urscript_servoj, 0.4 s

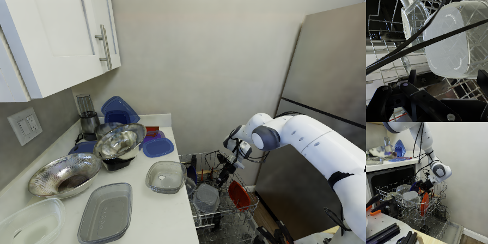R joints 6 70 -16 -79 61 98 105, 548 105 -239, -35 74 -58, 38 -45 -81, 87. Camera -89 531 551, 87 -25 -42, -27 -96 1
servoj([0.0962, 1.2295, -0.2736, -1.3713, 1.0621, 1.7123, 1.8261])
rq_move(2)

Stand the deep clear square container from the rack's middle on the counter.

servoj([0.0421, 1.4802, -0.2482, -1.0615, 1.0615, 1.6870, 1.8758])
rq_move(1)
